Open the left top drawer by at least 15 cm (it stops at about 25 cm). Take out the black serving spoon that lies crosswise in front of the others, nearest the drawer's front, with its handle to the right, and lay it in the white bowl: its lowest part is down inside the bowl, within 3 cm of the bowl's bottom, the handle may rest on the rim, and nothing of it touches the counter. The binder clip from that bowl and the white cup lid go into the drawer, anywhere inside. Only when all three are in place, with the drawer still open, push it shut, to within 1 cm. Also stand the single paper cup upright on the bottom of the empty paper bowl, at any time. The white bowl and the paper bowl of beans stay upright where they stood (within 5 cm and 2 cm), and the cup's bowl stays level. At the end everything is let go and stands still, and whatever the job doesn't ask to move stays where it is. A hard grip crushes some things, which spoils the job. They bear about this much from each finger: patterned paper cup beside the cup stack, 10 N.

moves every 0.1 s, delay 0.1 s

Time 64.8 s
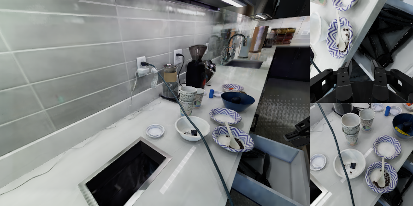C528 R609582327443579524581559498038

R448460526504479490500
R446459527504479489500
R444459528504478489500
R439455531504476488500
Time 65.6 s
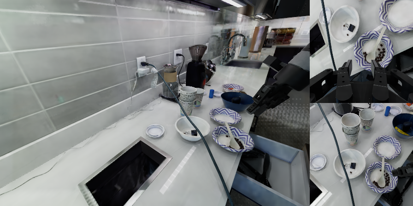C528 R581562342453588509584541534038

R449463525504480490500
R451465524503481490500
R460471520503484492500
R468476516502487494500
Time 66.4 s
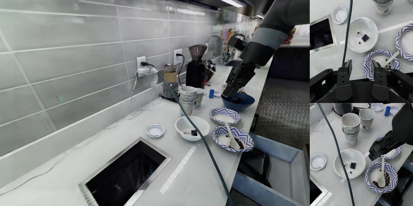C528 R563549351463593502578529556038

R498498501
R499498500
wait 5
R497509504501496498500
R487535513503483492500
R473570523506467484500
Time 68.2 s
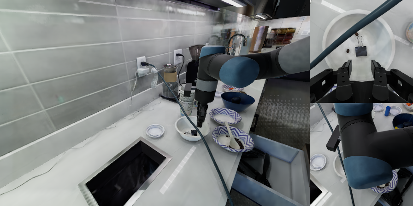C528 R544589362497600500527501596038

R495513500500495498500
R498507500
R499504500
R500503499
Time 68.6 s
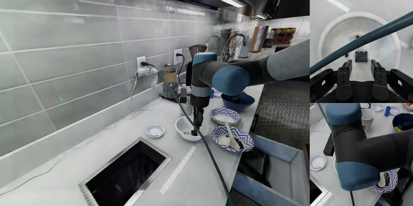C528 R542593362500600500521500598038

R500502499
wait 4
R500506500
R501512500
R501517500
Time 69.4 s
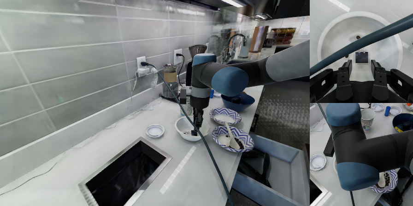C528 R542594362500600500520500598038

R501515500
R501516500
R501516500
R501515500
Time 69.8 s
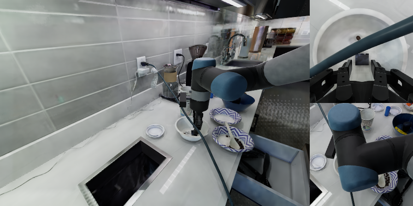C528 R542598362500600500520500598038

R501514501
R501512501
R502510501
R501507501500500500462
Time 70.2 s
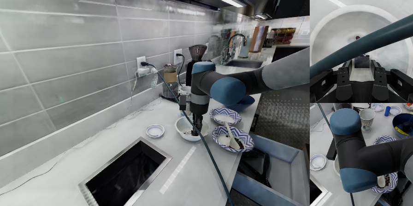C528 R542601362500600500520500598038

R501504500500500500462
R501502500500500500462
hold
R501501500500500500472
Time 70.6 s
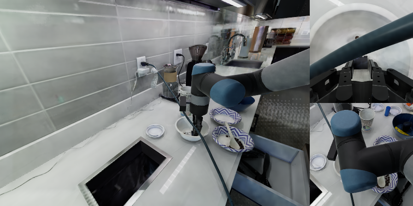C528 R542602362500600500520500598029

R501500500500500500472
R501500500500500500472
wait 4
R501496500
R501492500
R506470498499498499490
R510448497499497499490
R524433492497491499490
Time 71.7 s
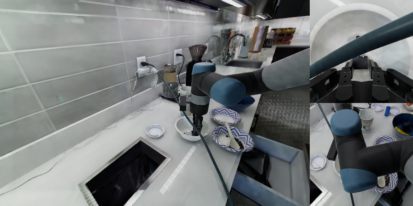C528 R542600362500600499520501598028

R538426487496486498490
R553428481494479498490
R545445484495482498490
R553449481494479498490
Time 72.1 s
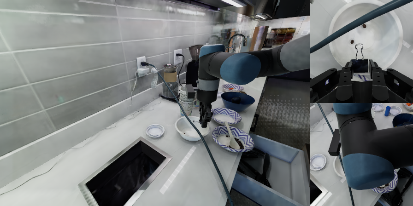C528 R550585359502600496510504599028

R558451479493477498490
R567449476492474497490
R554459481494479498490
R558457480494478498490
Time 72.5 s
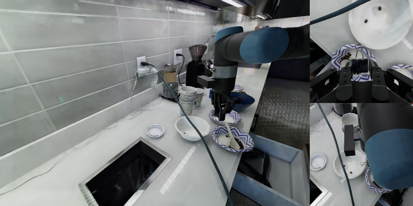C528 R563574353505599490491511599028

R560455478493476497490
R561454478493476497490
R561454478493476497490
R552461481494480498490
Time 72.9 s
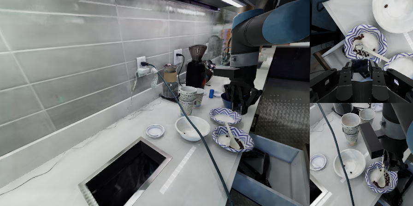C528 R577564348509598485473517595028

R543467485495483498490
R529476490497489499490
R518484494499493499490
R510489497500496500490
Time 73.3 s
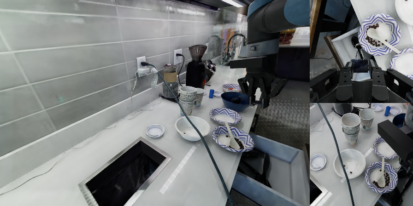C528 R588557344513597482459522589028

R505493499
R503494500
R502495500
R501496500
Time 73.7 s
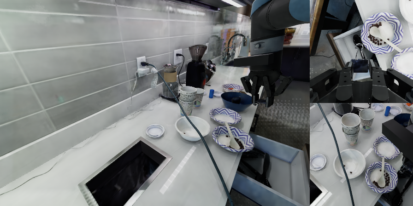C528 R590556344513597482457522588028

R501497500
hold
hold
hold
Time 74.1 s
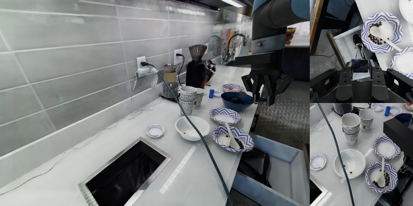C528 R590555344513598482457522588028

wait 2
R503506503
R512521511499498499490
R527544521499494499490
R545572530497490498490
R562598535496486498490
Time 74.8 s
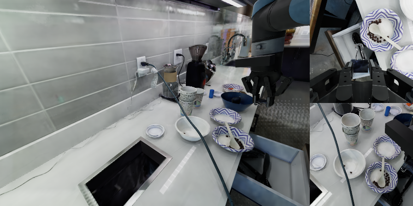C528 R593558346514597483456522587028

R553584527497488498490
R563599523496486498490
R572610516495485498490
R559591510495488498490
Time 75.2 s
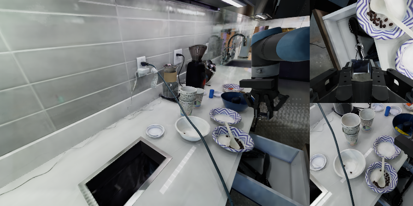C528 R607579354518597482447525581028

R566602502494486498490
R569606492493485498490
R554585490495488499490
R556588483494488499490
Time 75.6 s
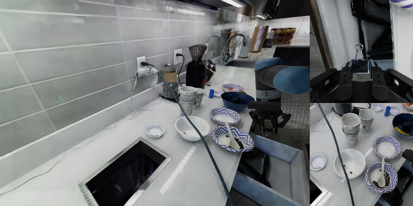C528 R621600356521596481440528575028

R552583478494488499490
R548577475494489499490
R538562477495491499490
R525543482496494500490
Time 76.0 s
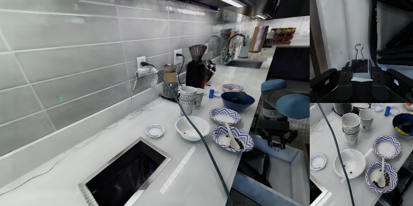C528 R636622352525595479432532566028

R514527487497496500490
R507516492
R502510494
R501506496
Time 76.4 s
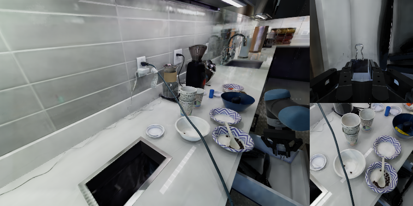C528 R640629349526594478429534562028

R500505497
R499504497
R499503498
hold
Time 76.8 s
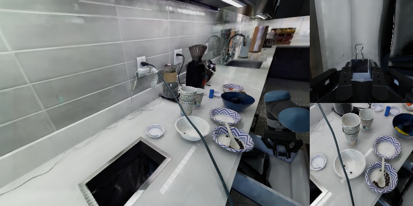C528 R641630348526594478429534562028

hold
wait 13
R500505501
R500511501
R500513500
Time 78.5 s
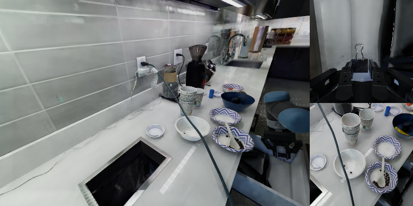C528 R640631348526594477429535561028

R500515500
R500516499
R500515499
R500515498
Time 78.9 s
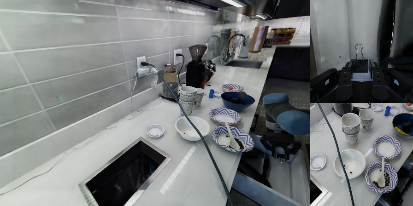C528 R641634348526594478429534562028

R500512498500500500514
R499509498500500500510
R499507497499500500510
R499505497499500501510
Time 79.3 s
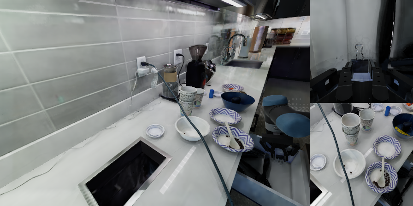C528 R641636348526594478429534562028

R499504497499500501508
R500504497
R500503498
R500503498
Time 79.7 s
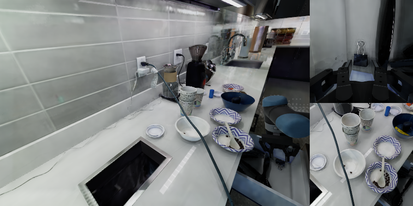C528 R640636348526594478429534562038

R500502499
hold
hold
hold
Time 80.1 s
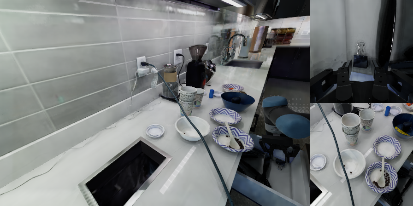C528 R640637348525594477429534562038

hold
R499494501
R497489502
R490484502501502506500
R483480501502503512500
R477477501503504518500
R474476500503505522500
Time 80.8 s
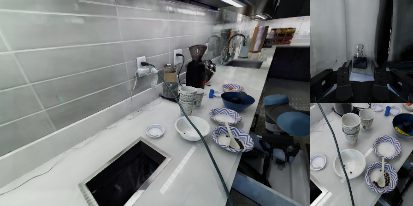C528 R638635347521595477428531562038

R472475499503506524500
R471475499503506525500
R472475499503506525500
R473476500503506524500
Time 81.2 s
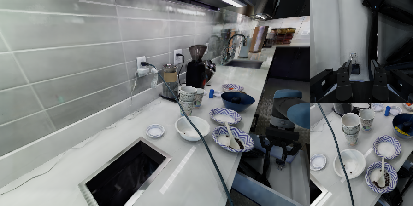C528 R631630346501598478427516566038

R480481501503505518500
R487485502503503512500
R493490502502502507500
R497493502502501503500
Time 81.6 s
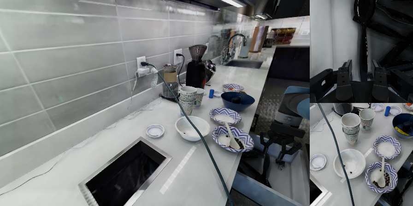C528 R626626346484597480428502569038

R499495502
R500496502
R501497502
R501498501
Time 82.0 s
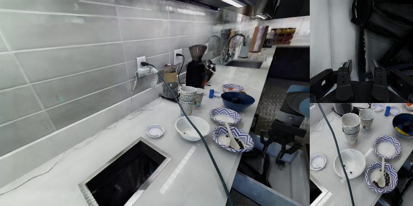C528 R625625346482596481428500570038

hold
hold
hold
hold
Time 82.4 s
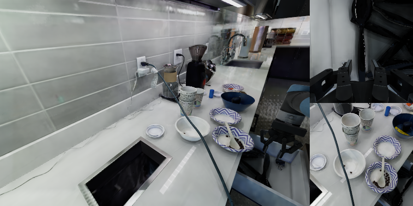C528 R626625347482597482428500570038

hold
R499506498
R497512497
R496518496
R495522495
R495520495
R495521495
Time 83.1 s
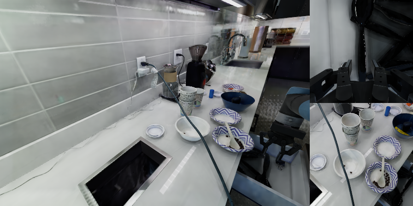C528 R625627346482597482428500570038

R495522495
R494524495
R495520496
R495519496
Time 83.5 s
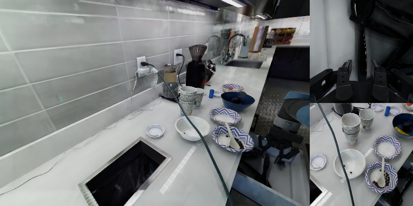C528 R625632345482597482428500570038

R495519496
R495517496
R495515496
R496513496
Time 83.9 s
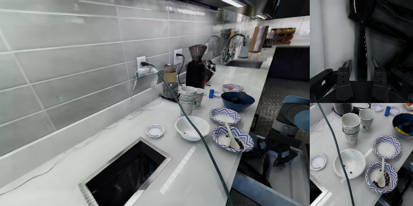C528 R624636345482597482428500570038

R496511497
R497508498499501501462
R497506498499501501462
R498504499499500500462
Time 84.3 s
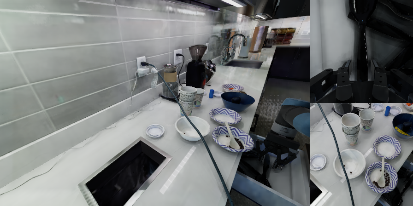C528 R623638344482597482429500570038

R498503499
R498503499499500500473
R498503499499500500481
R498503499499500501481
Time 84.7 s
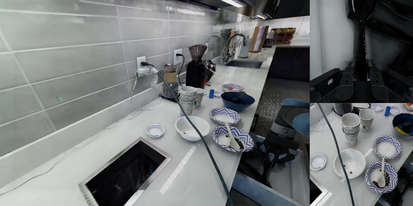C528 R623639344482597482429500570019

R499502499499500501481
R499502499
R499502499
R499502499
R499502499
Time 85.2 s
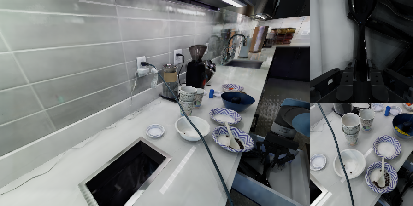C528 R623639344482597482429500570019

R499498499
R499495499
R499470499
R499446499
R499425500
R500411501
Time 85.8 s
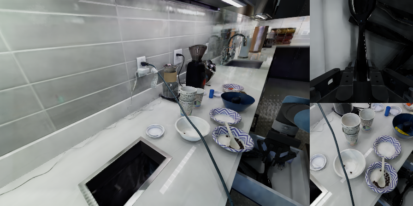C528 R623633343482596481429500570019

R500428501
R499425501
R498422501501501499490
R490416501501505498490
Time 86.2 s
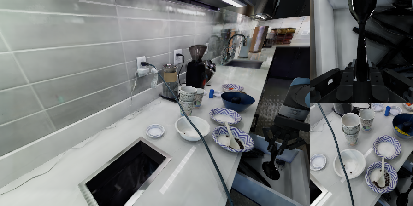C528 R623615343482596481429500570019

R481411502501508497490
R482430502501508497490
R470433502501513495490
R459436503501518494490
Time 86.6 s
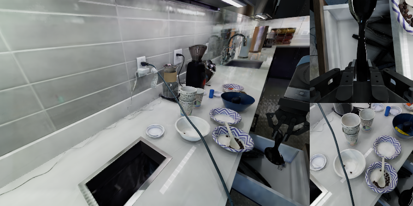C528 R620596344483597482432502574019

R447434504502523492490
R439431505502527491490
R451446504502522493490
R448444503502523492490
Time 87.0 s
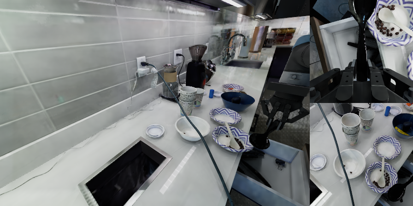C528 R610583345485598485444504583019

R446443503502524492490
R440437504502527491490
R452449503501522493490
R449446503501523492490
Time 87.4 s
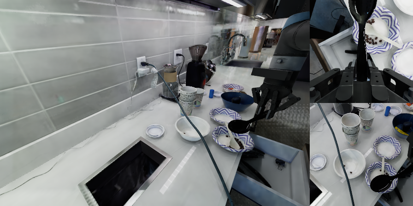C528 R596568346490599489465507593019

R446444503501524492490
R440438503502526491490
R452449502502521493490
R449446502502522492490
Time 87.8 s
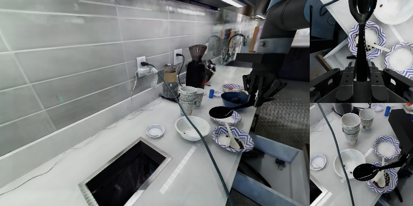C528 R583555347495599491484508598019

R447444502502524492490
R447445502501524492490
R449447503501523492490
R457456502501519493490
